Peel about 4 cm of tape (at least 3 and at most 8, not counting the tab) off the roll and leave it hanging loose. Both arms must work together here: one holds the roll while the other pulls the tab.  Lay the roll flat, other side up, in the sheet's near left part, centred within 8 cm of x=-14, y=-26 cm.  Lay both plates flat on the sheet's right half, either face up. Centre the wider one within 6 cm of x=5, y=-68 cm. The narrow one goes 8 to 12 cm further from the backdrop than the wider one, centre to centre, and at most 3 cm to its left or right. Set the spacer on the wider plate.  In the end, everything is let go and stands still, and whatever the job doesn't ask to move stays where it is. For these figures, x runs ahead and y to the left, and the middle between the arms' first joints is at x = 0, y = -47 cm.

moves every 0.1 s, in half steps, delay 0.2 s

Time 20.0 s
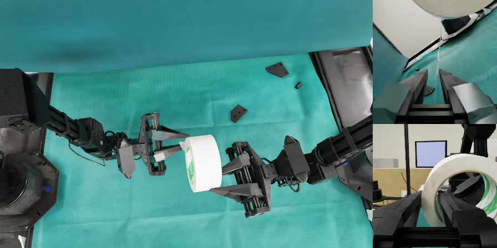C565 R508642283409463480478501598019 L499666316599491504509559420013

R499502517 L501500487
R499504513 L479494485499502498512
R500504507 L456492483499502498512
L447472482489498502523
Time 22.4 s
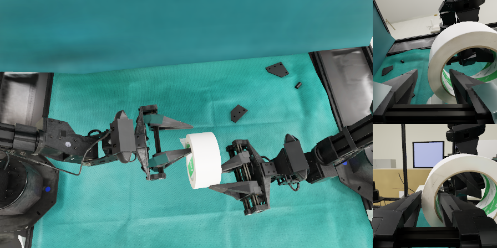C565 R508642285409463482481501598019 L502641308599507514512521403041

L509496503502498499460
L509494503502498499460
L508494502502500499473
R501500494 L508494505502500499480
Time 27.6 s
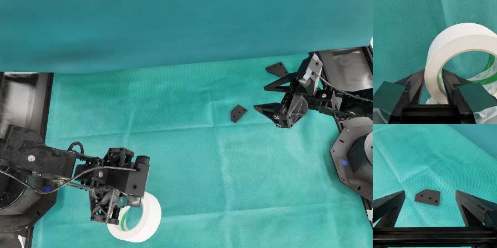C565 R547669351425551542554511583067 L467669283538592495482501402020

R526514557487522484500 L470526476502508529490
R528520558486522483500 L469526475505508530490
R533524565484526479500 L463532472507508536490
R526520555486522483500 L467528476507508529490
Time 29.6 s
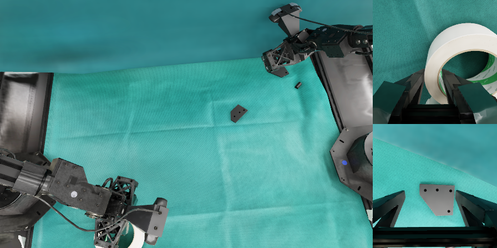C565 R566686390482590539591500541067 L458687274503600499474500403020

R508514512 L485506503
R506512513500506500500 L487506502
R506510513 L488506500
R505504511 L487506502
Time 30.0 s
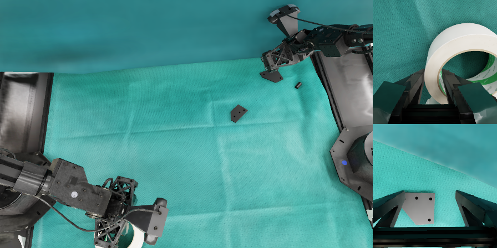C565 R567689391484591539591499541067 L458687274503600499474500404020

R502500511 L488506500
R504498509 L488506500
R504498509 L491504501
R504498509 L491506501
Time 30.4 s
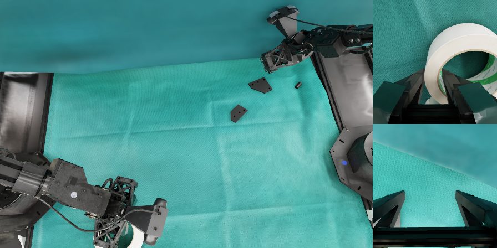C565 R567690391484591538592499540067 L458687274503600499473500404020

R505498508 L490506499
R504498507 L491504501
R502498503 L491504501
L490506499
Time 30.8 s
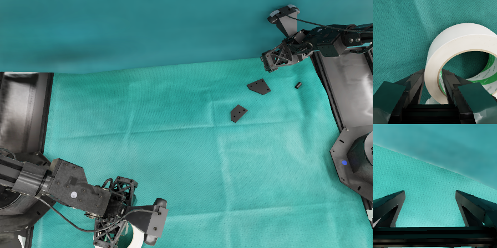C565 R567690392484591539592499539067 L458687274503600499473500404020

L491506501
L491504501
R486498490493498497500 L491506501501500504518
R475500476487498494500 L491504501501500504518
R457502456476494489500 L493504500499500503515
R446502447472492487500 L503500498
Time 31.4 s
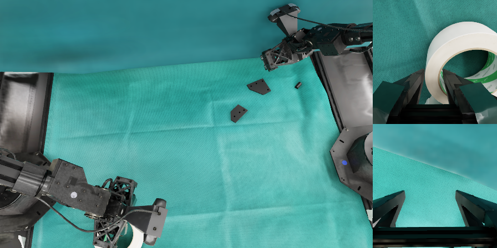C565 R566689392486592536593500537067 L456688274500600500473500404035

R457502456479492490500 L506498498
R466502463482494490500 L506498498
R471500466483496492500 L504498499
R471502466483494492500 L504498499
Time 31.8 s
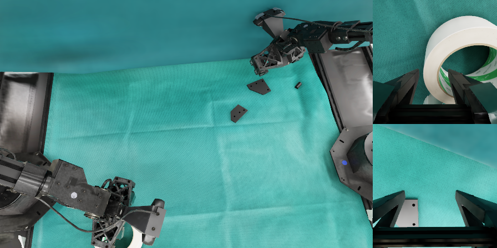C565 R559690385491597524592499540067 L456688274500600499473499404037

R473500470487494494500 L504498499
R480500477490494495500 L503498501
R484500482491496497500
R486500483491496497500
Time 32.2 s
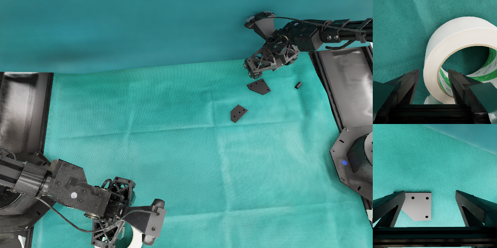C565 R555690381494599516591499541067 L456688274500600499473499404037

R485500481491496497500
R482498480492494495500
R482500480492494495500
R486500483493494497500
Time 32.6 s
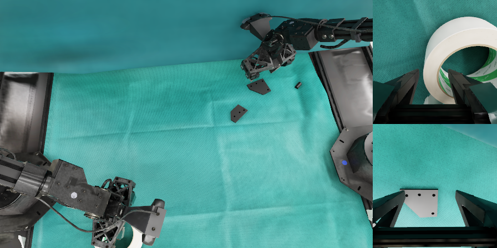C565 R553690379496599511591499541067 L456688274501600499473499404037

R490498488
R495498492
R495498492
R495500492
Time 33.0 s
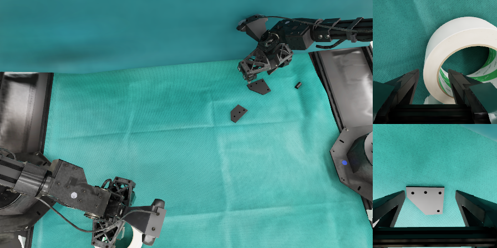C565 R552690378497600508591499542067 L456688274501600499473499404037

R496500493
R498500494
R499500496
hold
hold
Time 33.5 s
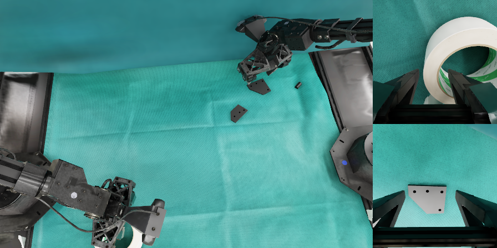C565 R552690377497600508590499544067 L456688274501600499473499404037

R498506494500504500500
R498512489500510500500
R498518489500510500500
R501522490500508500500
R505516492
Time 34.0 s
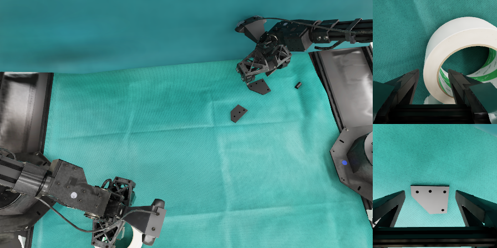C565 R550690376496600508591500541067 L456688274501600499473499404037

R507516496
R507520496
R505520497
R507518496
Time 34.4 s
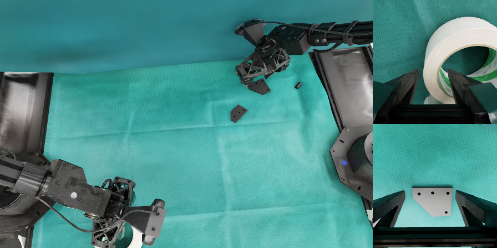C565 R550693376496600509592500540067 L456688274501600499473499404037

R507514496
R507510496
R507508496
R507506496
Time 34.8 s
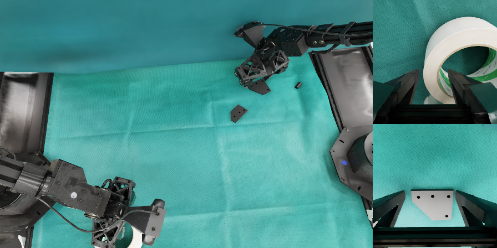C565 R550694376496600509592500540067 L456688274501600499473499404037

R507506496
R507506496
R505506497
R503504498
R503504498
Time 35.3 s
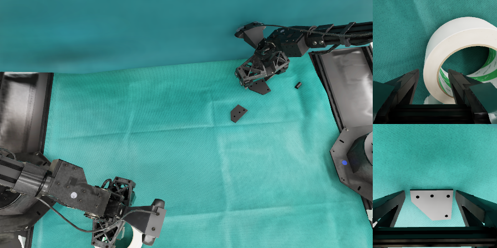C565 R550694376496600509592500539067 L456688274501600499473499404037

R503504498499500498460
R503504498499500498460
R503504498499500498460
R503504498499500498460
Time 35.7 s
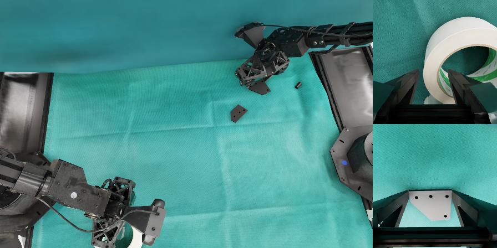C565 R551695376496600509592500539057 L456688274501600499473499404037

R503504498499500498460
R502484496 L500474500
R501466494497502499490 L500450500
R500450478497510499490 L498426501499500496500
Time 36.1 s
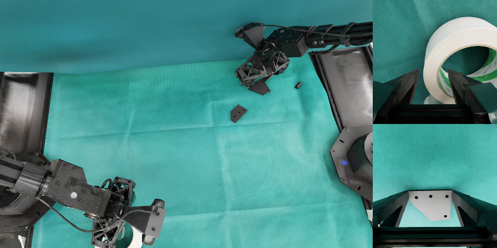C565 R551694375497600508592500539057 L456687274501600499473499404037

R495438467502518503490 L495416503499500491500
R494448447502524503490 L491424504496498483500
R499466429502526503490 L488438503496498479500
R502478437501522502490 L486460504495500482500
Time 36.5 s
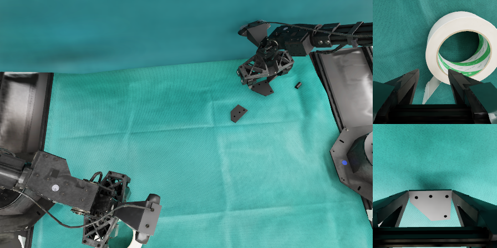C565 R552688369499600506596499529057 L456673274506600497473499404037

R502482434501520502490 L480474506495500482500
R503486428501522502490 L480478506496500479500
R504488426502524503490 L480478506495500477500
R504488421504522502490 L482480505495500477500
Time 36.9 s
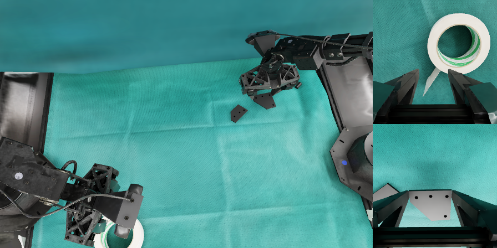C565 R553687357500600506599499513057 L453665275521598494474500404037

R506490422503522501490 L480480506495500477500
R505490420503520501490 L482480505494500476500
R507492419503518501490 L482482505495500477500
R507492419503516501490 L482484505495500477500
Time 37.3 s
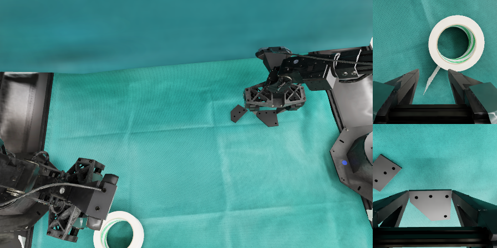C565 R554686342501600506600499497057 L450659276536593490474500404037

R508494421503516501490 L481486503496500479500
R506502429503512501490 L485486503495500482500
R507510441503510501490 L487492502496500486500
R507514455502508499490 L489496502497500488500
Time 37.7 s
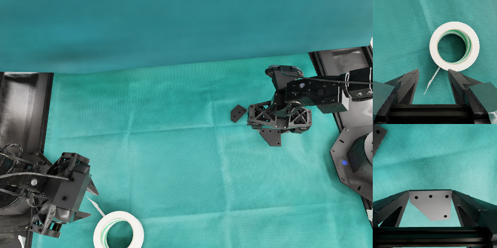C565 R555686328502600507599499485057 L447654277551585486474500404037

R502506475 L494504502
R503512486 L498508501
R503520493 L500512500
R501524494 L500512500
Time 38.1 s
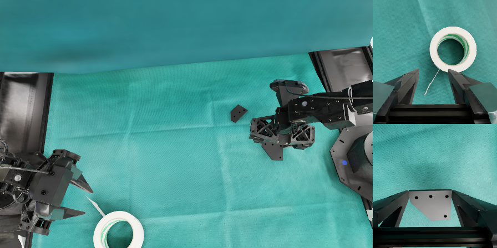C565 R555688322502600508598500482057 L446652277556581485474500404037

R503522493 L500512500
R502514496 L500514500
R503514498 L500512500
R504516499 L500508500
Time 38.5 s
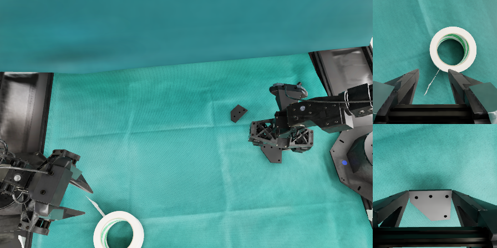C565 R555691321501600508598500482057 L446653277556581485474500404037

R504520499
R502514499
R502510499
R503508501
